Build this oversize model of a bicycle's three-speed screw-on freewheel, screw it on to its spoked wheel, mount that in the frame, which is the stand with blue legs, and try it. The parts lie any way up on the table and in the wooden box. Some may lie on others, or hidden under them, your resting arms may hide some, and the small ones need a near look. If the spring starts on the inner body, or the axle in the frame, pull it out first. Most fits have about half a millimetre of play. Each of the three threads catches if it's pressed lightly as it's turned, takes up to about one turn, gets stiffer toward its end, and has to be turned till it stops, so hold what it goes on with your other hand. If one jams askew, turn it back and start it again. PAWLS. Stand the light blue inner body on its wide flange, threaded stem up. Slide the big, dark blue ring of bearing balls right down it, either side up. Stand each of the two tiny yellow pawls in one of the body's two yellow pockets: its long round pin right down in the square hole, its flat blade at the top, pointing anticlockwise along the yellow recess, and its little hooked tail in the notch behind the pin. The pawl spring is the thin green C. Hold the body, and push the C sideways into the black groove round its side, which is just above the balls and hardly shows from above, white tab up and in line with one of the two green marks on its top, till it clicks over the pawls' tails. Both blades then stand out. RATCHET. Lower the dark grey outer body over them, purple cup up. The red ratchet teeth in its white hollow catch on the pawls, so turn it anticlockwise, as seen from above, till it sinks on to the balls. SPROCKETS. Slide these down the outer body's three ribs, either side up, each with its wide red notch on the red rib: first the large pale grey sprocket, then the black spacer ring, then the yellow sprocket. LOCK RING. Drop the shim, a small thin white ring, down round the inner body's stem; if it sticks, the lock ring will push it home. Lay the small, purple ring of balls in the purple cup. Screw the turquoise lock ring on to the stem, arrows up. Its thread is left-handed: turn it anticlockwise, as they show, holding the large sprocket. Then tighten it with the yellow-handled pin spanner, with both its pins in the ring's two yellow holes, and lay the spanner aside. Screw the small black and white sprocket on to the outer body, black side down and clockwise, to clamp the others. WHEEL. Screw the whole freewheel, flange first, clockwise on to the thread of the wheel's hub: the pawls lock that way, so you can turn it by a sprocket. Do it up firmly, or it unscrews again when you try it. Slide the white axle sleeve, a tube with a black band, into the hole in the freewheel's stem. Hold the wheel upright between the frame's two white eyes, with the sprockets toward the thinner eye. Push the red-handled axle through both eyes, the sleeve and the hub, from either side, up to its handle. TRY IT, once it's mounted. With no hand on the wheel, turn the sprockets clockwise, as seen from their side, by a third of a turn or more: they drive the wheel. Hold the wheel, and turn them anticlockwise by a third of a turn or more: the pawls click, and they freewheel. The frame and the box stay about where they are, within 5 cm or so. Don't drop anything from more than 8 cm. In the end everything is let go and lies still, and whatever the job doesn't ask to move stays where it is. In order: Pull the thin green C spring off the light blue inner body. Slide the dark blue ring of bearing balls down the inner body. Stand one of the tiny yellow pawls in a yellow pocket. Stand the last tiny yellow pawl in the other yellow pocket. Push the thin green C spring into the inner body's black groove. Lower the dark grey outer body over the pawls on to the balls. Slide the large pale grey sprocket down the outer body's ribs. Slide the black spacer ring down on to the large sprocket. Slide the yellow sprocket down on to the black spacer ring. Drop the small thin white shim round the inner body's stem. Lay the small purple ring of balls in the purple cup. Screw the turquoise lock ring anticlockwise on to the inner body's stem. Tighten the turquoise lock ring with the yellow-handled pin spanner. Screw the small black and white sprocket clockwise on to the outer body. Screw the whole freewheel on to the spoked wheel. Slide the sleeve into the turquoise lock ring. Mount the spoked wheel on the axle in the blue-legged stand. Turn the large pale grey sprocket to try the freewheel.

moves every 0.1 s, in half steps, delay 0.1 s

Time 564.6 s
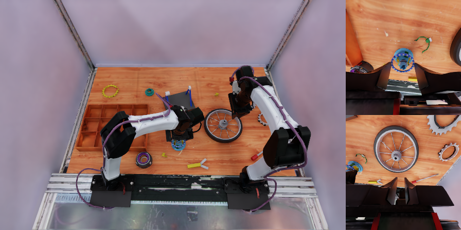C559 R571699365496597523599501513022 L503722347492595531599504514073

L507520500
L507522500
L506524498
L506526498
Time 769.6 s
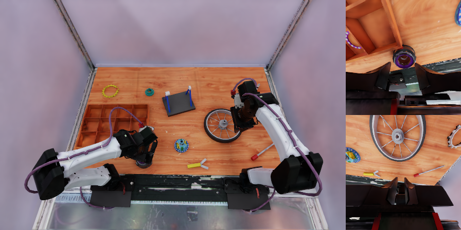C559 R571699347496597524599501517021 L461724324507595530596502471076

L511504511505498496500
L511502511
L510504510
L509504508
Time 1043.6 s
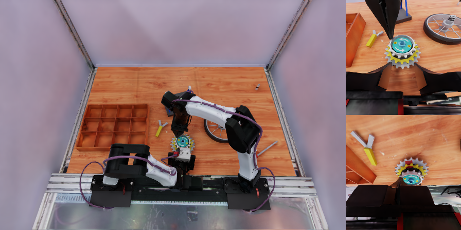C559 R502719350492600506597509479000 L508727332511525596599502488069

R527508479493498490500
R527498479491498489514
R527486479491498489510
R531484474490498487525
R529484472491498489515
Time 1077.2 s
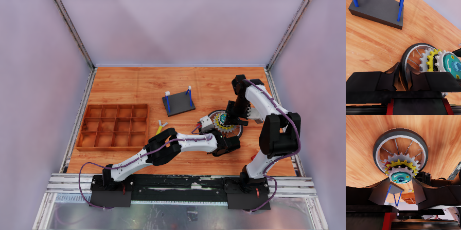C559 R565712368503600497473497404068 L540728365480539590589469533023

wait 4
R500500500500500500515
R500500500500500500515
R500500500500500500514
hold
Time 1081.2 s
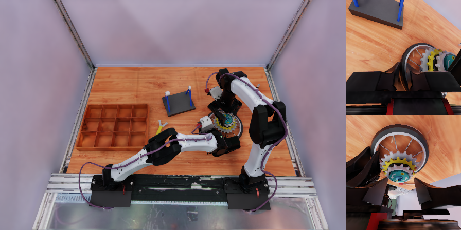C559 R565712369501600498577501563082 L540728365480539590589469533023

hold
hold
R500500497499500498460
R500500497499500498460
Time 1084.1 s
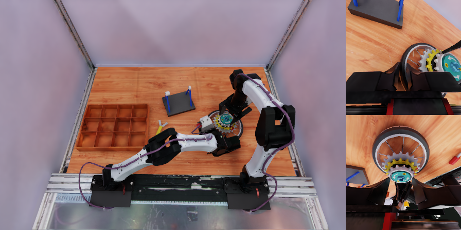C559 R565712369501600498556498417068 L541728365480539590589468533023

R494510502500628503490
R494510502498628504490
R494510502499630506490
R494510502499598506490
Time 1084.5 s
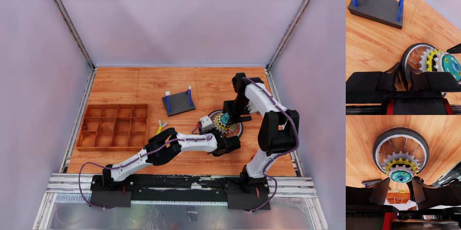C559 R565712369502600498505498400068 L541728365480539590589468533023

R494508505499566506490
R494508505498538504490
R494508505498524504490
R500500500500500500490
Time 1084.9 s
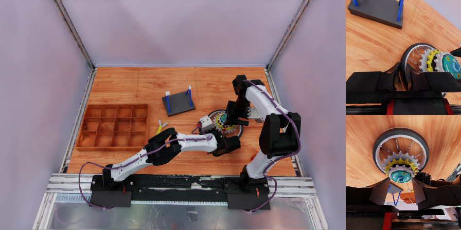C559 R565712369502600497476498403068 L541728365480539590589468533023

R500500500500500500490
hold
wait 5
R500500500500500500515
R500500500500500500515
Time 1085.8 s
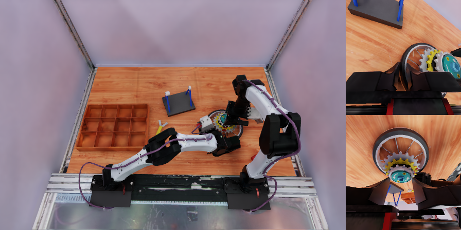C559 R565712369502600497475498403068 L541728365480539590589468533023

R500500500500500500514
hold
hold
hold
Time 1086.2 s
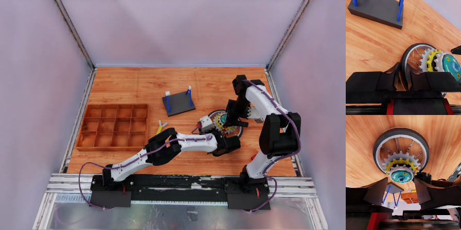C559 R565712369502600498475498403082 L541728365480539590589468533023

hold
R499498498500500503500
R499496498
R499496498498458504500
R499496498498414504500
R500496500498376504500
R499498496498356504500
R501496492497346502500
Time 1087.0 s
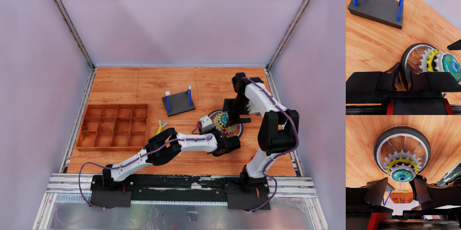C559 R565712370501600499511498401082 L541728365480539590589468533023

R501496489497342502500
R501494489497338502500
R500496487497336502500
R499496488497336502500
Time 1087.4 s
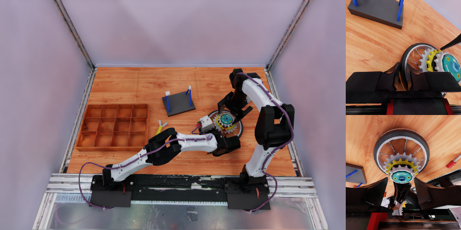C559 R565712370501600499574498432082 L541728365480539590589468533023

R501496492497336502500
R502496493497336502500
R503496498497336502500
R501498502497380502500
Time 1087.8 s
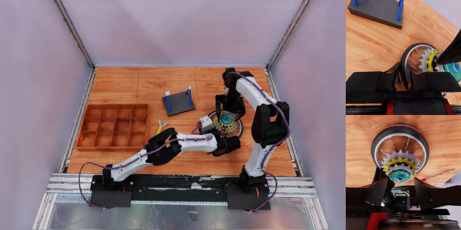C559 R565712368501600499600499502082 L541728365480539590589468533023

R499500508497424502500
R499500508498462504500
R498500507498480504500
R497498502500488503500
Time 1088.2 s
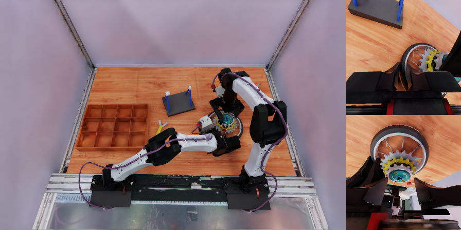C559 R565713369501600498592500540082 L541728365481539590589468533023

R497498502500494503500
R495498504
R494498502
R494498502
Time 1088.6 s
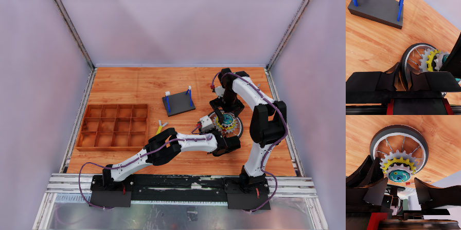C559 R566712369501600498591500542082 L541728365480539590589468533023

R496498501
hold
hold
R497500500498500501460
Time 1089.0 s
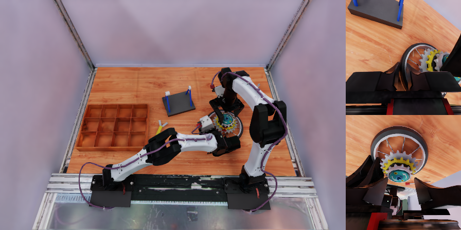C559 R565712369501600498590500543082 L541728365480539590589468533023

R499500498498500501460
R500500500500500500460
R509502505503502498460
R498502501501502502460
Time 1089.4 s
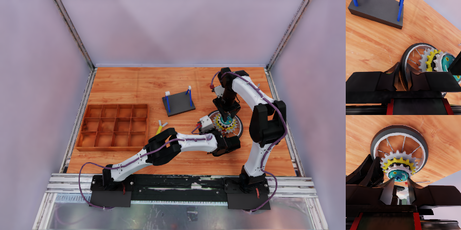C559 R565712369501600497590500544038 L541728365480539590589469533023

R494502499500502503464
R494502499500502503464
R494502499500502503464
R494502499
R496502498
R496502498
R496502498
R496502498
R496502498
R496502498
R496502498
R497502500
R497502500
R497502500
R497502500500500503540
R497502500500500503540
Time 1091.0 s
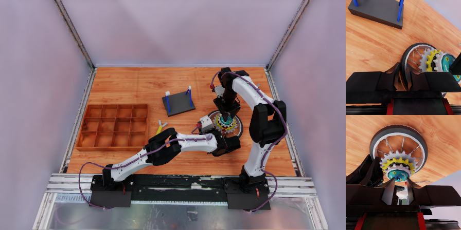C559 R566712369502600498590500544037 L541728365480539590589469533023

R497502500500500503540
R510500503501498494511
R512502503502496493507
R515502503503496490500
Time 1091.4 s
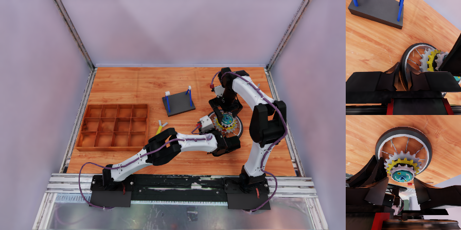C559 R563712369496600496591505541079 L541728365480539590589469533023

R519502505503494490500
R519502505503494490500
R519502505503494490500
R519502505503494490500
R519502505503494490500
R519502505503494490500
R519502505503494490500
R519502505503494490500
R519502505503494490500
R519502505503494490500
R519502505503494490500
R520504507503492488500
R521506511505492484500
R523508513505490481500
R525510516506490478500
R525510516504490479500
R500500500500500500500
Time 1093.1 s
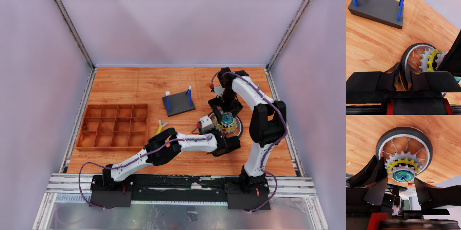C559 R563712369497600497591505541081 L541728365480539590589469533023

hold
hold
R503498500
R503496500
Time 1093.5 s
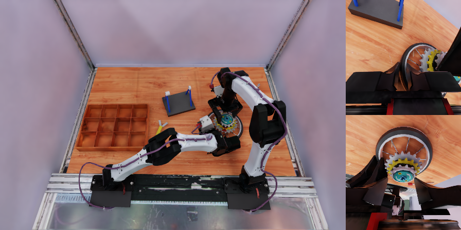C559 R563712369497600497591504541082 L541728365480539590589469533023

R504494502
R506492501
R506492501
R507490502
R507488502
R507486502
R504486502
R506486501500496497460
R507486502500496497460
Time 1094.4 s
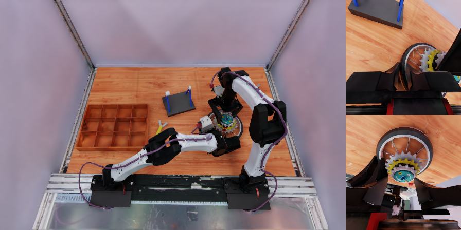C559 R562712369496600497591505540077 L541728365480539590589469533023

R510488503501496494460
R498488497498494501460
R494488495498494501460
R490488493497494502463
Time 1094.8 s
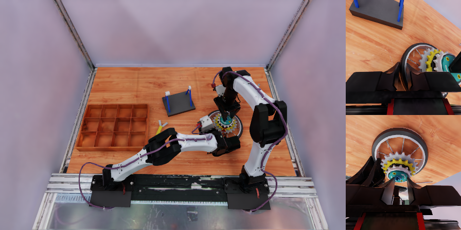C559 R565712370499600498592502539037 L540728365480539590589470533023

R490488493497494502463
R489488496497494502463
R490488497
R492492496
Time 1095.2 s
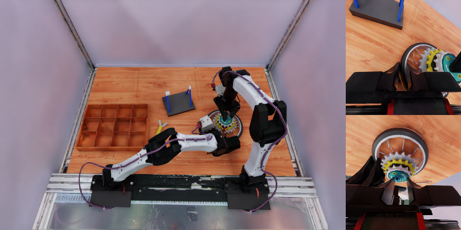C559 R565711370499600498591502541037 L540728365480539590589470533023

R494494495
R494496495
R494496495
R494496495
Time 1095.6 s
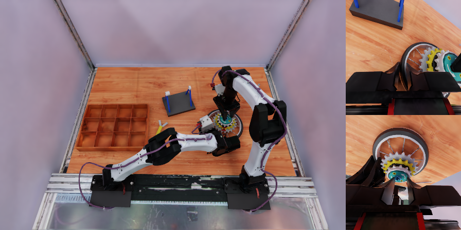C559 R564711370499600498591502541037 L540728365480539590589470533022

R494498495
R495498494
R496502495
R498504494
R501506494
R502508493
R502508493
R502508493
R502508493
R502508493
R502508493
R501506494
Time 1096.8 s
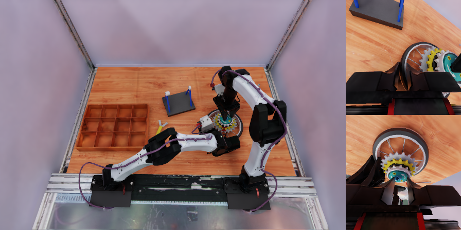C559 R564711370499600498590502543037 L540728365480539590589470533022

R500506493
R501506494
R502506493
R501506494
R500506493500502503514
R500506493
R500506493
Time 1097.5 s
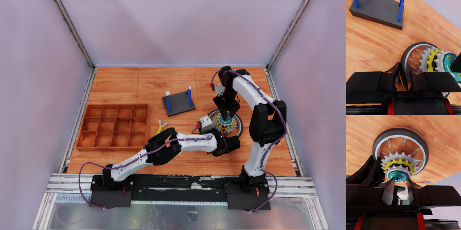C559 R564711370497600497590503543043 L540728365480539590589469533023

R509502495500504497490
R510502497500504497488
R509502498500504497490
R503504498
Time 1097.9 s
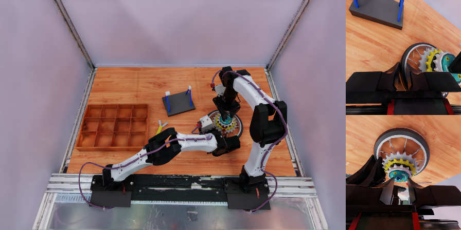C559 R564711370497600498590504542041 L540728365480539590589469533023

R502504496
R502504496
R502498496
R500492497499504496500
R500490500499506496504
R498486501500506493500
R498486501500506493513
R500486503500506493509
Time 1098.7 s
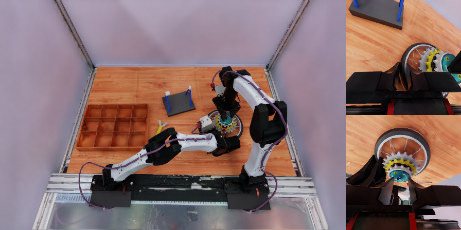C559 R564711370496600498591504542046 L540728365480539590589469533023

R502488503502504493516
R505490506502504493509 L496502498
R505490506501504492516 L496500498
R512490509503504490510 L496502498
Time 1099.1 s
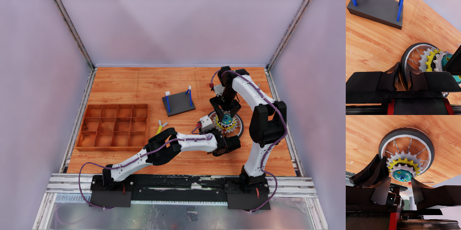C559 R562710369495600496591506542064 L541728365481539590589468533023

R512490509504504489516 L496502498
R515492513506504488509 L496502498
R525494519508504484507 L493502498
R531494524511504481500 L493502498
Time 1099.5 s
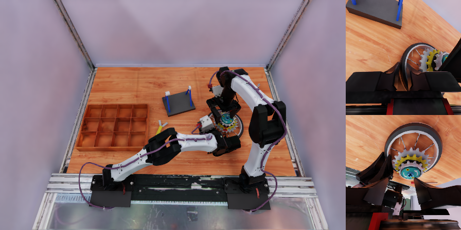C559 R559709366491599492590511541080 L541728365481539590588467533023

R535494526511504481500 L493502498
R535494529513504480500 L493502498
R536494528513504480500 L493502498
R535496526510504480500 L493502498
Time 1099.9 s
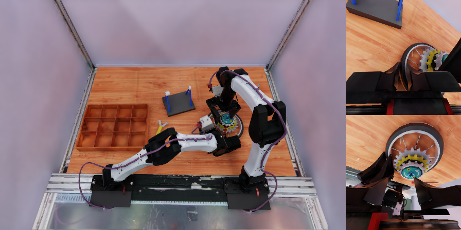C559 R558709366490599493591512541081 L541728365481539590588467533023

R534500522508502481500 L493502498
R533502517507502482500 L493502498
R529506511503502485500 L493502498
R522506509503502488500 L493502498
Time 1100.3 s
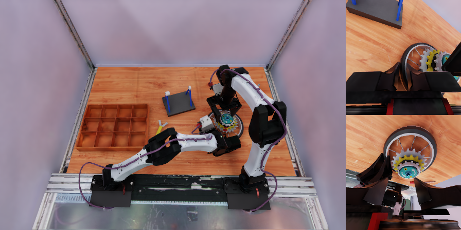C559 R560707368494600496591507541081 L541728365481539590588466533023

R515506506501500492500 L493502498
R509506505 L494502499
R502506503 L496500498
R500506503 L496500498
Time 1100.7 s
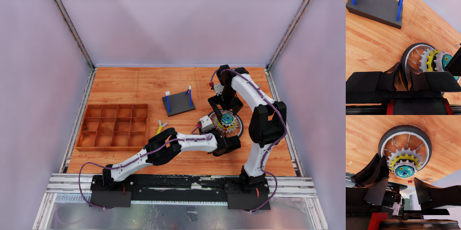C559 R562708369499600497591502541081 L541728365481539590588466533023

R498504501 L496500498
L496500498
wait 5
R501504502
R505506504
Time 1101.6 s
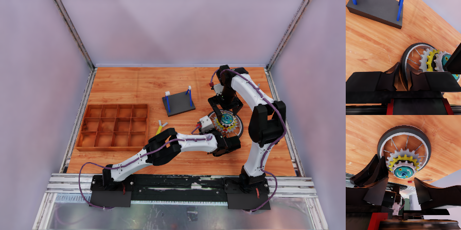C559 R563708369500600497591502540081 L541728365481539590588466533023

R506510505
R509510505501500502500
R506512505
R507514502
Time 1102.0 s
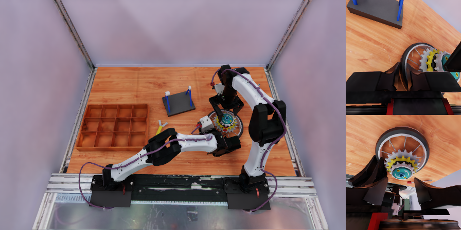C559 R564709370499600498592501540081 L541728365481539590588467533023

R503520498
R502524493
R501524492
R501524494
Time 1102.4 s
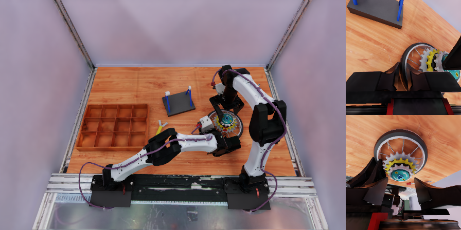C559 R565711371499600499592501539081 L541728365481539590588467533023

R501520494
R501516494
R501512492
R501510492
